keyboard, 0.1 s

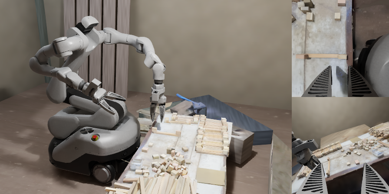R -159 625 1551, 87 40 -30, -43 31 -85, 119. L 74 769 1674, -2 99 -12, -96 1 27, 49. Camera 849, 0 34 94, 100 0 0

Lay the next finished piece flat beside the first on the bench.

L> d11 r1 w19 i1 q1 z2
